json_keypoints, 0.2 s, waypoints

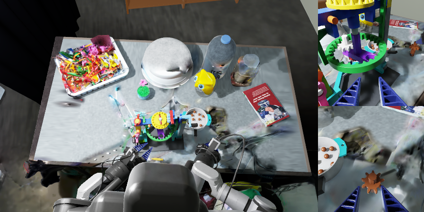R 383 -291 100, 72 -39 -58, -49 -87 -1, 32. L 333 30 184, 73 -64 -23, -66 -75 0, 29. Camera 39 -12 1326, 40 0 -91, 5 -100 2
{"right": {"points": [296.7, -243.9, 168.7, 395.2, -268.3, 99.8, 369.9, -313.7, 99.3]}, "left": {"points": [244.8, 107.3, 210.9, 316.8, 12.0, 183.8, 348.9, 48.7, 183.9]}}

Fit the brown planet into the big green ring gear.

{"right": {"points": [296.0, -244.1, 163.6, 394.7, -270.0, 95.4, 369.5, -315.1, 95.6]}, "left": {"points": [244.9, 107.4, 210.8, 316.3, 11.6, 183.6, 349.3, 49.2, 183.7]}}
